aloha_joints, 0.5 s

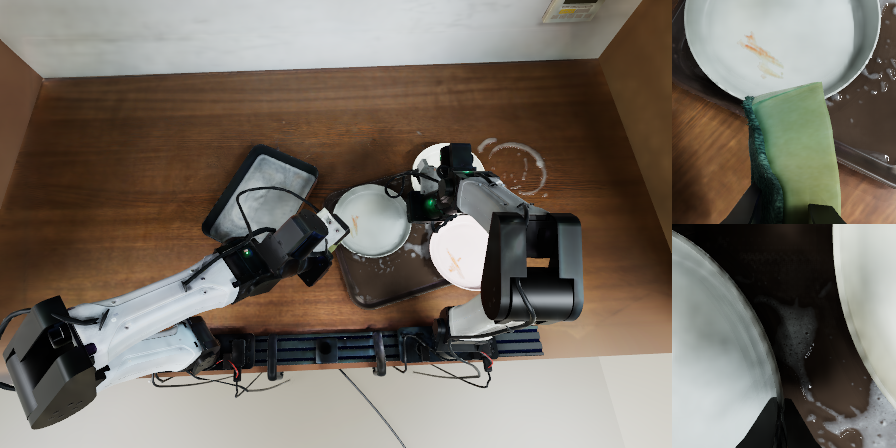R joints -3 92 45 -32 -20 -4, 292 -206 30, 20 33 -92, 10 -94 -32, 3. L joints -55 70 40 -25 -3 -4, 184 -1 110, 36 -42 -83, -75 -66 1, 18. Camera -44 -24 843, 36 -1 -93, -4 -100 -1
[-0.964, 1.221, 0.702, -0.445, -0.059, -0.069, 0.19, -0.059, 1.605, 0.784, -0.554, -0.345, -0.062, 0.03]

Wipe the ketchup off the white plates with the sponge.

[-0.916, 1.441, 0.814, -0.323, -0.028, -0.021, 0.12, -0.059, 1.605, 0.784, -0.554, -0.345, -0.061, 0.00]
